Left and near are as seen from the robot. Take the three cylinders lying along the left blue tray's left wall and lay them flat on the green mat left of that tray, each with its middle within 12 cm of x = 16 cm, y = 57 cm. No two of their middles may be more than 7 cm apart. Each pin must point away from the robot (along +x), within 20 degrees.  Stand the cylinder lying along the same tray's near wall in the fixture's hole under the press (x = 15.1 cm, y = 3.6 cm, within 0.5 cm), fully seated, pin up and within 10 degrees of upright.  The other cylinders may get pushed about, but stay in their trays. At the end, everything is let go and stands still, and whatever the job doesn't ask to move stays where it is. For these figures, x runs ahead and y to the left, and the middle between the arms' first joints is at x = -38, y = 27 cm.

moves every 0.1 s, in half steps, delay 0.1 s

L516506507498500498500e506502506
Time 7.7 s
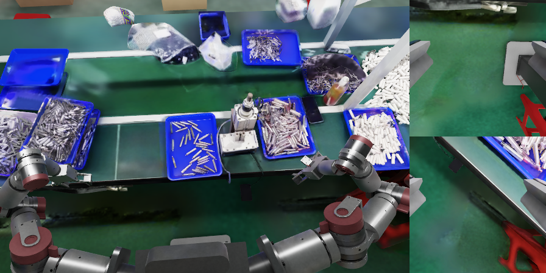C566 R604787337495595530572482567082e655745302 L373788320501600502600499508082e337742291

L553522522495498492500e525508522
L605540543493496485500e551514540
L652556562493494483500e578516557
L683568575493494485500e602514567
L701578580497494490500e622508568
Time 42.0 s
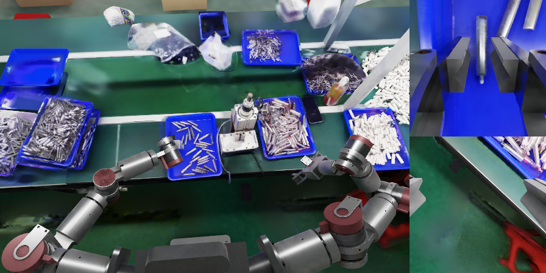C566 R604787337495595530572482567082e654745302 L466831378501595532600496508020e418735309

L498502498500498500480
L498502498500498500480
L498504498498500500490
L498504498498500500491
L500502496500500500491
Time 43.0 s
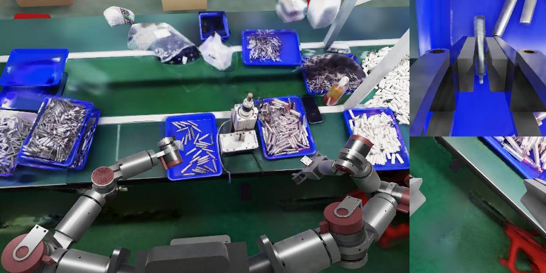C566 R604787337495595530572482567082e654745302 L467829377501595531600496508009e416733311

L492476499
L492482503
L492482501
L488476499
L490482503
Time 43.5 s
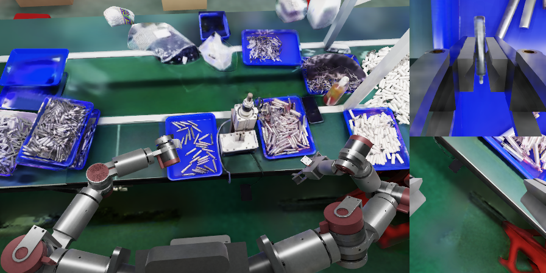C566 R604787337495595530572482567082e654745302 L465825377501595531600496508009e413731313

L486484503
L484482499e477480512
L486484501e483482511
L486482503
L488478501
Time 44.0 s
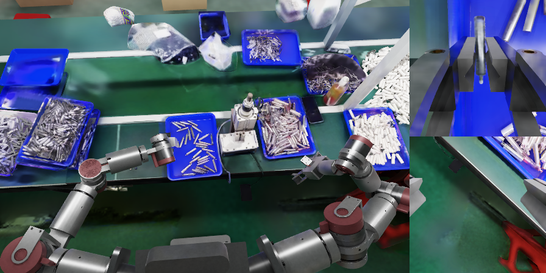C566 R604787337495595530572482567082e654745302 L462820376501595531600496508009e407727316

L490482501
L496492502501544514491
L500500502500586528491
L500500502500594532491
L500498500502594532491
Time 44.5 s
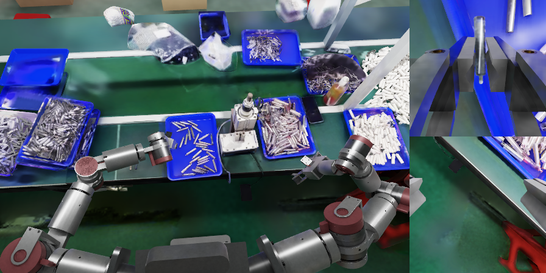C566 R604787337495595530572482567082e654745302 L460818377501595531593510466009e406725317

L500498500502594530491
L500498502500596530491
L498498502500594532491
L500498502502594530491
L500500502502596530491
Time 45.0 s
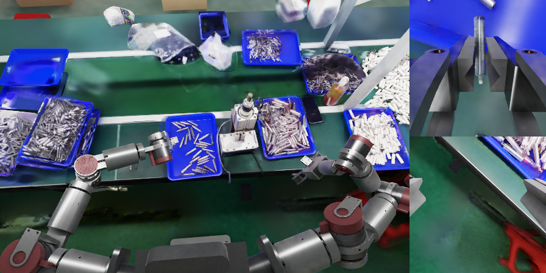C566 R604787337495595530572482567082e654745302 L461818377501595531512531406009e406722318

L498500502500594532491
L500498500500594532491
L502498500502594530491
L500500500502594530491
L498500502500596530491
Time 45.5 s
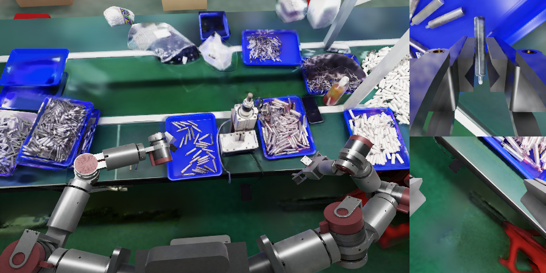C566 R604787337495595530572482567082e654745302 L461818378501595531430523432009e406720318

L500498502500596530491
L500498502502594532491
L500498500502594532491
L500500500500594530491
L500500500501552516491
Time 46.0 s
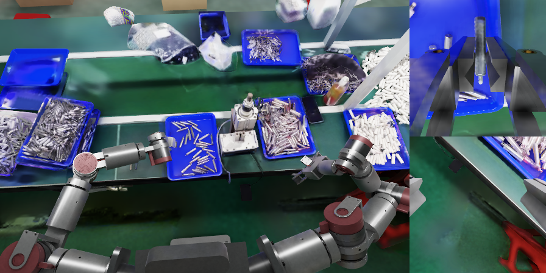C566 R604787337495595530572482567082e654745302 L461818378501595531402495519009e406718318

L500500500500508502491
hold
hold
hold
hold
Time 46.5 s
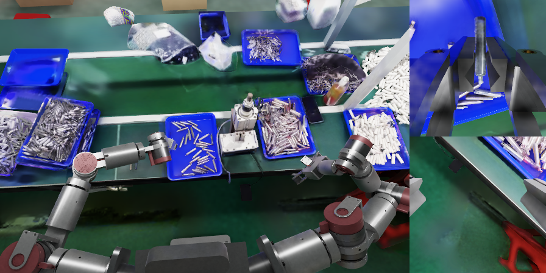C566 R604787337495595530572482567082e654745302 L461818378501595531405491531009e404719319

L470510498494492502491e492506501
L403534483474476502491e468520504
L339558453450462499491e439536506
L327564418439454490491e422546503
L362552404443458482491e424544499
L417532428461472483491e446530496
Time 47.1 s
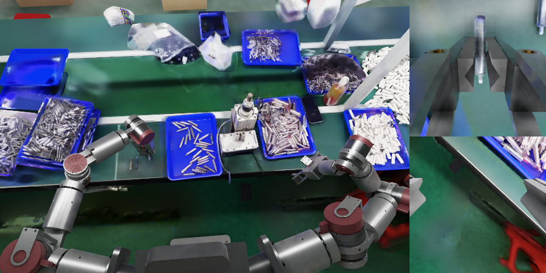C566 R604787337495595530572482567082e654745302 L428829364503600492400504505009e395724319

L468512470484486493491e478512497
L494504494
hold
hold
hold
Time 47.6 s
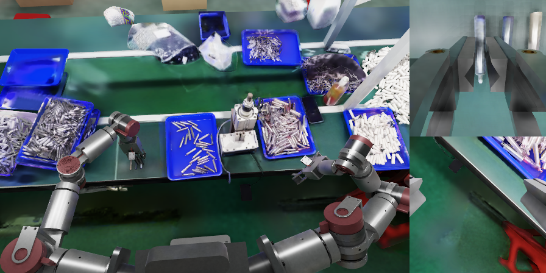C566 R604787337495595530572482567082e654745302 L423831360507599485400507498009e389727319

hold
L500506500
L500514500
L502512498
L502504498
L500500500500500500514
L500500500500500500507
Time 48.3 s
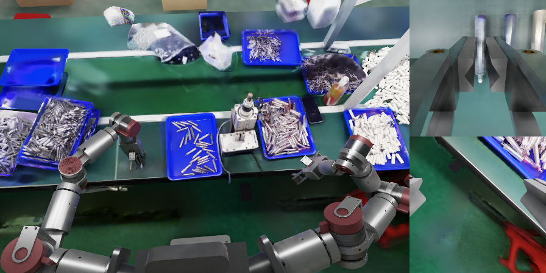C566 R604787337495595530572482567082e654745302 L423832361507599485400507498010e390728318

L500500500500500500505
hold
hold
hold
L500492500
L500482500
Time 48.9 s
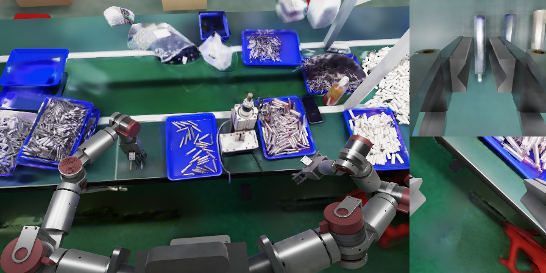C566 R604787337495595530572482567082e654745302 L424832360507599485400507498017e390727319

L500476500500500500504
L500474502
L500472502500502498522
L500470502500502500520
L498470502500500500533
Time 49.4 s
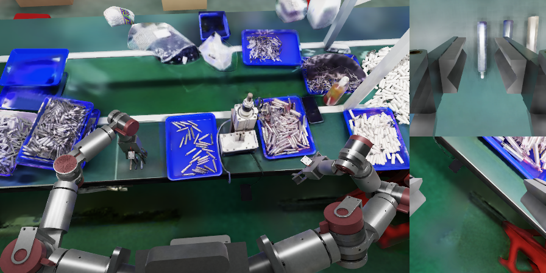C566 R604787337495595530572482567082e654745302 L424827360507599484400507499032e387725319

L500470502500500500523
L500470502500500500536
L500470502502500500525
L500470502502500500515
L498468502
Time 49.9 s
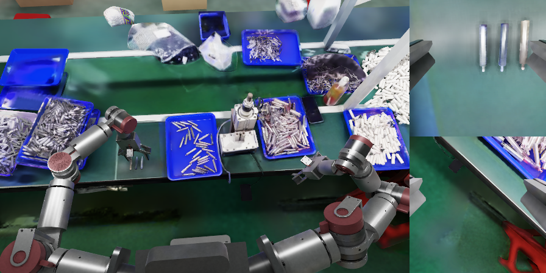C566 R604787337495595530572482567082e654745302 L424819360507599485400507499081e385721320

L500480502
L500494502
hold
hold
R498500502e498502500
R488502505500506506500e494504504
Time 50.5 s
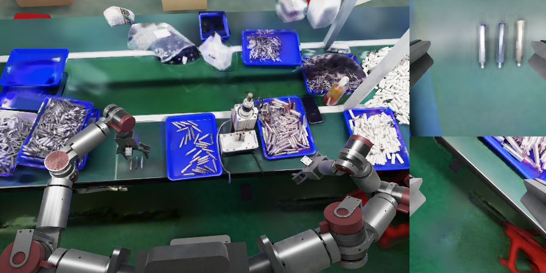C566 R604787337495595531572482567082e654745302 L424816360507599485400507499081e384719320

R475504510497512512500e490508505
R463506514495516516500e483514511
R451506517495520518500e475518514
R438508522495526522500e469520518
R428508527492530526500e465524518
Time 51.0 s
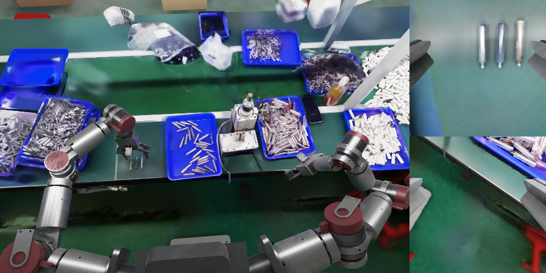C566 R596789340488595529583494556082e650748304 L424816360507599485400507499081e384719320

R420510527488532529500e461528517
R414512528486536531500e455530517
R408514530484540531500e449530519
R402516529482540529500e442528520
R398518529478542529500e439528520
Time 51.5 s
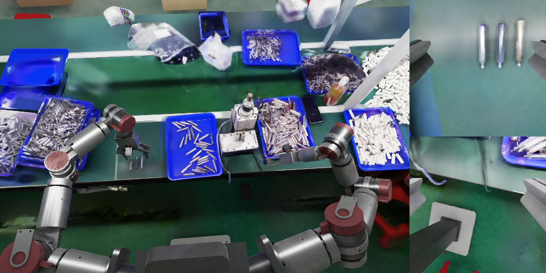C566 R574792348471593524595523522082e639755309 L424816360507599485400507499081e384719320

R394518527476544528500e435528518
R392522523474546526500e431526515
R388524520472546524500e427524513
R389528516472544522500e425522511
R389530512473544518500e425520507
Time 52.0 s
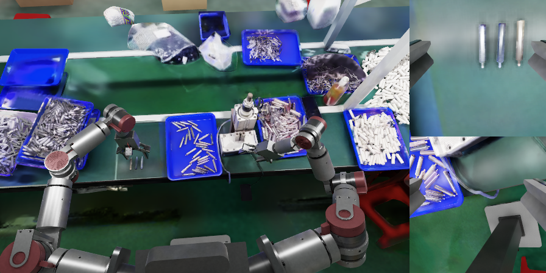C566 R547797355459589518585545472082e622761313 L424816360507599485400507499081e384719320

R391532507471544516500e423516507
R392532501471542514500e422514503
R394536495473540510500e424512499
R396536491475538508500e426508497
R403536487476536506500e428506495
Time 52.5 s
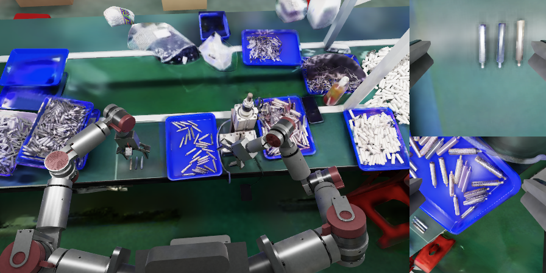C566 R520806356454588513557541429082e603765313 L424816360507599485400507499081e384719320

R409536482478534504500e430504491
R413534480482532503500e435502490
R419532476484530503500e439500488
R427528477486528501500e443498488
R436526476486524499500e447496488
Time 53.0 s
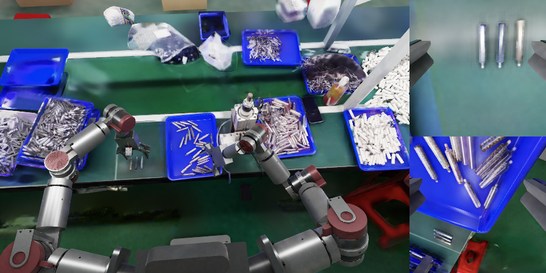C566 R497817352455589512526526407082e586766311 L424816360507599485400507499081e384719320

R443522476490520499500e453496489
R451520479492518499500e463498487
R461518481494514500500e469498490
R469512486496510500500e475498490
R477508488496508500500e480498493
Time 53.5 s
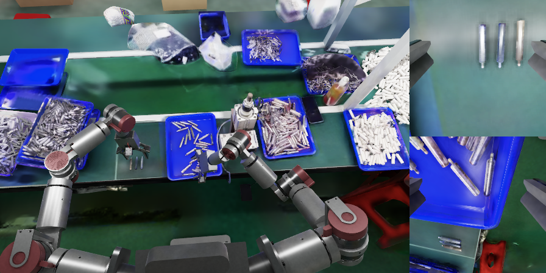C566 R486822347457590512511518402082e577765308 L424816360507599485400507499081e384719320

R484504493e488498497
R494502498e496500500
hold
hold
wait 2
R496502500500500500460
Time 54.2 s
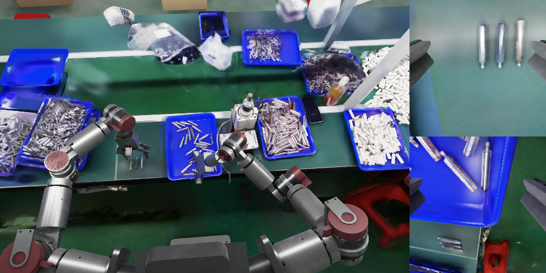C566 R485822346458590512509517402082e575764307 L424816360507599485400507499081e384719320

R494504502500500500460
R492508501500500500460
R492510501500500500463
R492512501500498500476
R492512501500498500489
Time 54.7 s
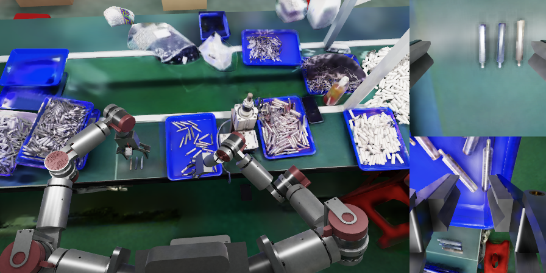C566 R483825347458590512509517402016e574764307 L424816360507599485400507499081e384719320

R492514501
R492516499
R496520498
R498522496
R498518498e495508486
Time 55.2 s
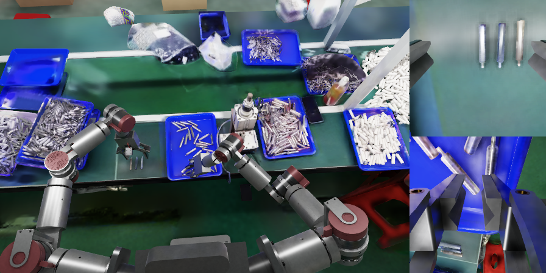C566 R481828348457590512509518402015e572764306 L424816360507599485400507499081e384719320

R498512500e493504487
R490504503
R485500509
R487498507
R489500507
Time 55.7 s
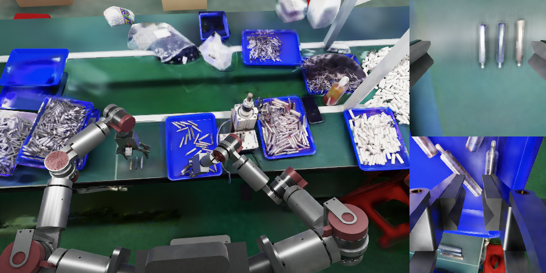C566 R479829349457590512509517402015e570764305 L424816360507599485400507499081e384719320

R487500509
R487498507
R494492502
R498488498
R505484492496498500500
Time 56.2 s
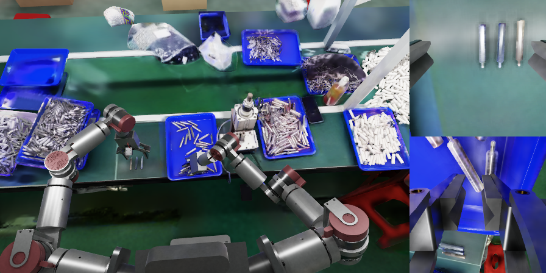C566 R477829350457590512509517402015e568761306 L424816360507599485400507499081e384719320

R511482489492500499500
R513482491492500499500
R513482491492500499500
R508488495
R502496498
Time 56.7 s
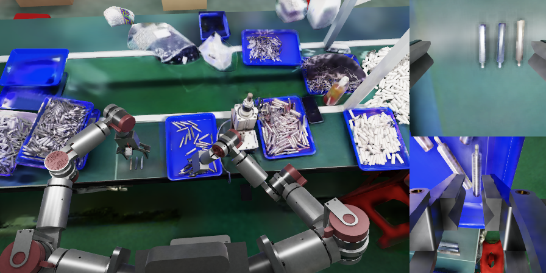C566 R480825347458591506510511401015e569761308 L424816360507599485400507499081e384719320

hold
hold
R496506504502500500500
R492512505504500500500
R492514505506500500500
R492514505506500500500
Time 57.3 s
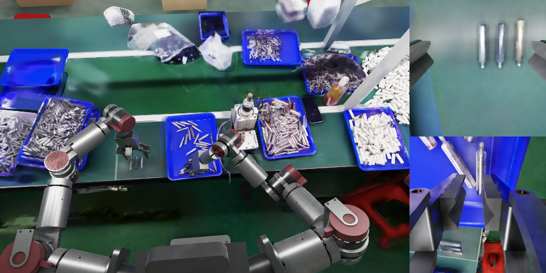C566 R478826349457590509509514401015e568761307 L424816360507599485400507499081e384719320

R492516505506500500500
R490516505506500500500
R494514502
R498510500
R494504504
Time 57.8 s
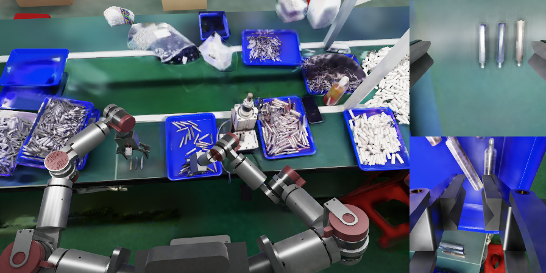C566 R477829350457590512509517402015e568762306 L424816360507599485400507499081e384719320

R487500507
R485500507
R489498507
R496494502
R498488496
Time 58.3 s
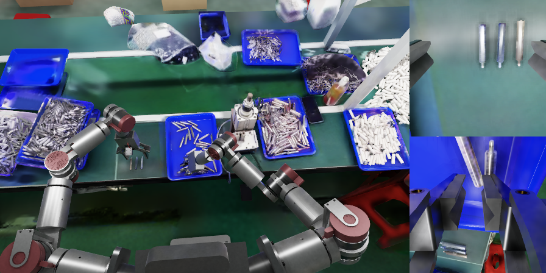C566 R474829351457590512509517402015e566760307 L424816360507599485400507499081e384719320

R505484492498500500500
R511484491492500499500
R515484491490500499500
R515482491492500497500
R506488496e494496498
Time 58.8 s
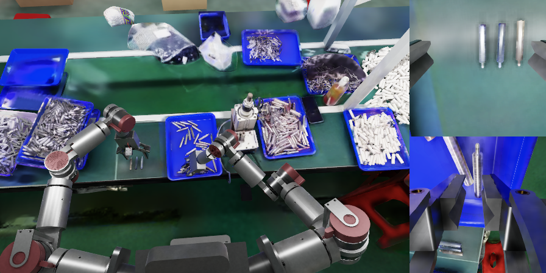C566 R477827348458591507510512401015e566759308 L424816360507599485400507499081e384719320

R500496500
hold
hold
hold
R504508498500496500500
R506518496500492500500
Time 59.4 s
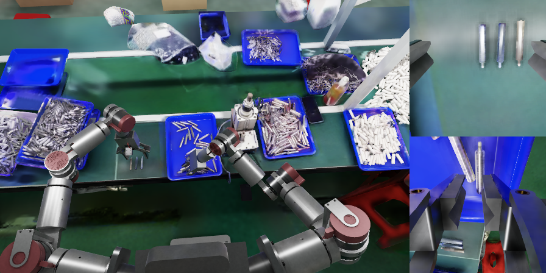C566 R477825349458591506510512401015e565758308 L424816360507599485400507499081e384719320

R508522497498492500500
R508522497498494500500
R504522498
R502524498
R500518500
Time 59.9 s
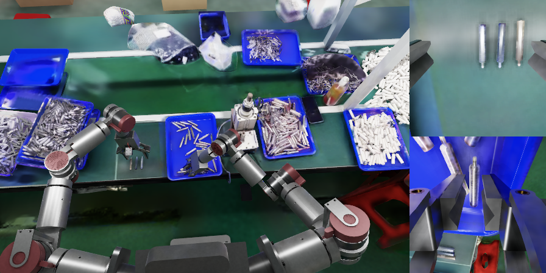C566 R478830348458591504515511402015e566759307 L424816360507599485400507499081e384719320

R500512500
R502508498
R500500500500500500500
R500500500500500500500
R504506498
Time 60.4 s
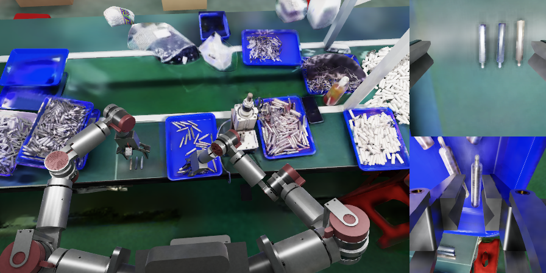C566 R477830348457590504515512402015e566759307 L424816360507599485400507499081e384719320

R502504498
R500492500
R502482500
R502476500
R500476500
R500486502
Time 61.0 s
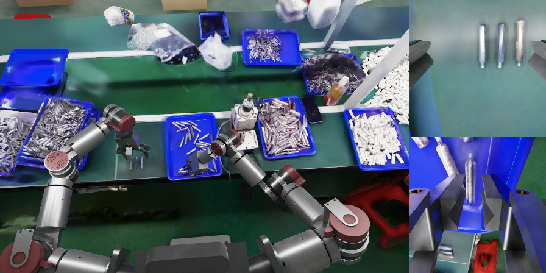C566 R478828347458591503516511402015e566759307 L424816360507599485400507499081e384719320

R500496502
hold
hold
R504502500
R506504502
R508506503
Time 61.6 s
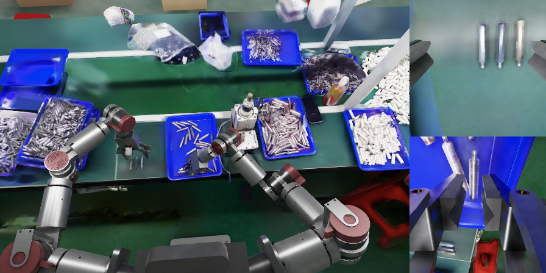C566 R478827348458591504515511402015e567759308 L424816360507599485400507499081e384719320

R506504502
R506504500
R506504500
R506506500
R504504500
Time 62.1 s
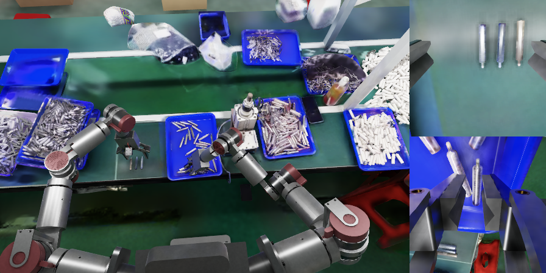C566 R480828349458591504515512402015e568760308 L424816360507599485400507499081e384719320

R504504500
R504504500
R504502500
R504502500
R504504500
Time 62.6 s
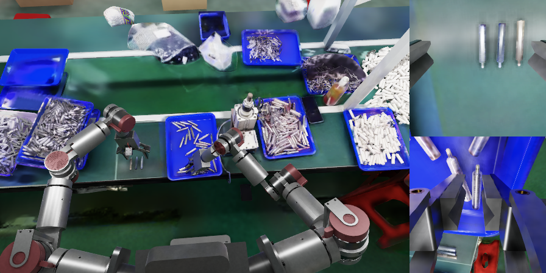C566 R481828349458591504515512402015e568760308 L424816360507599485400507499081e384719320

R502504500
R504504500
R504504500
R504504500e497504492
R504502500e497504492
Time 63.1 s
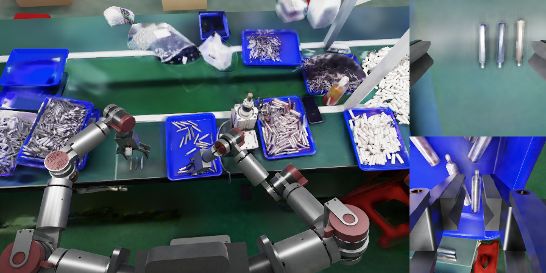C566 R482829350458591504515512402015e569761308 L424816360507599485400507499081e384719320

R502502498
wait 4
R500502498
R500504496
R500504496
R502504496
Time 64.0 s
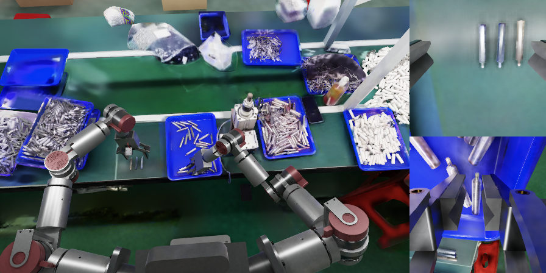C566 R482830349458591504515511402015e569762307 L424816360507599485400507499081e384719320

R502504496
R500504496
R500504496
R500502498
hold
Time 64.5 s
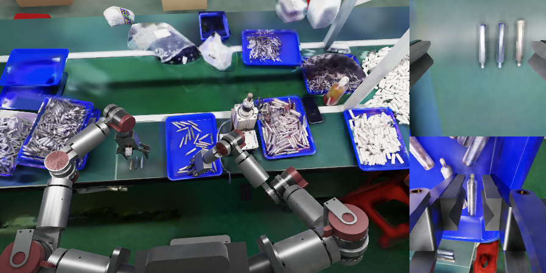C566 R482830348458590504516511402015e569762306 L424816360507599485400507499081e384719320

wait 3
R500506500
R500510500
R500506500
R496502502
R494502502
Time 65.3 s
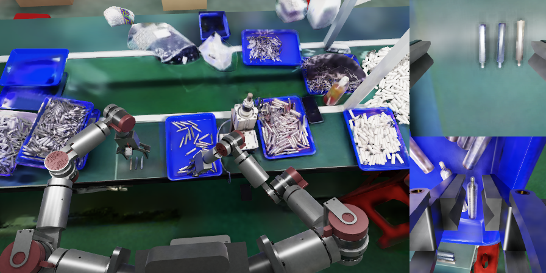C566 R482832348458591503515511402015e569762306 L424816360507599485400507499081e384719320

R494500502
R494500502500500500504
R494500502
R494500500
R494500500
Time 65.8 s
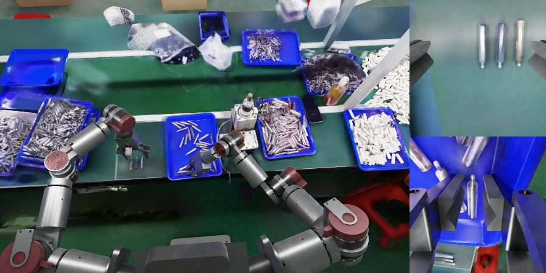C566 R481832348458591503515511402018e568761306 L424816360507599485400507499081e384719320

R494500500
R494498502
R494500500
R494500500
R494500500
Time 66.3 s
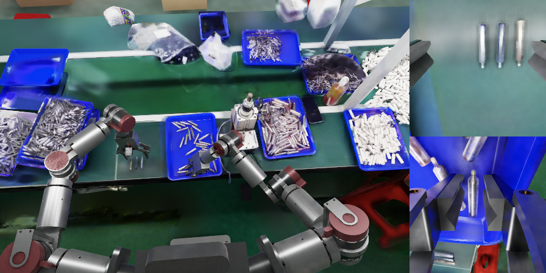C566 R480832348458591503515511402018e567761306 L424816360507599485400507499081e384719320

R496500500
R494500500
R494500500
R494498500
R496500498
